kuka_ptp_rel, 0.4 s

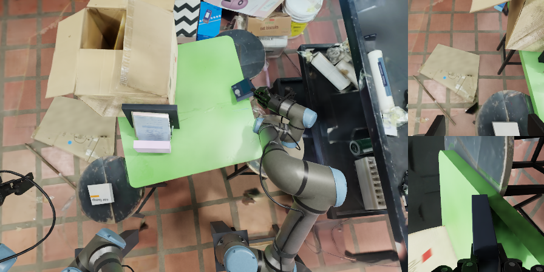R joints -110 -142 -92 3 143 55, 727 -494 94, 65 60 -48, -45 -20 -87, 20. L joints -45 -55 -110 -85 73 40, 376 378 461, 47 1 -88, 3 -100 0, 87. Camera 286 -150 1270, 20 -7 -98, -10 -99 5

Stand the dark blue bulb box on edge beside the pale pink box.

R: PTP_REL {A1 -0.04, A2 2.05, A3 -0.30, A4 -2.67, A5 -0.35, A6 -0.71}
R: GRIP(0.2)
L: GRIP(87.4)
